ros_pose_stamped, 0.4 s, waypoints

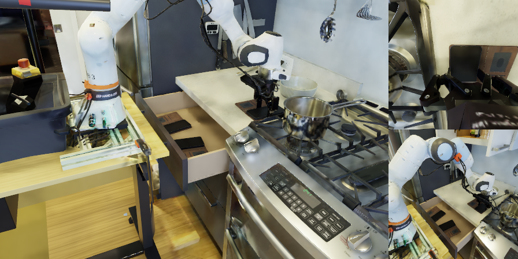R 633 -187 7, 0 -2 -100, 1 100 -2, 78. Camera -135 -1142 638, 35 78 -52, 91 -41 0
pose: {position: {x: 0.6330, y: -0.1868, z: 0.0074}, orientation: {x: -0.003, y: -1.000, z: 0.010, w: 0.001}}
gripper: {position: 0.0781}

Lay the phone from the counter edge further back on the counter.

pose: {position: {x: 0.6329, y: -0.1866, z: 0.0063}, orientation: {x: 0.005, y: -1.000, z: 0.010, w: 0.001}}
gripper: {position: 0.0882}
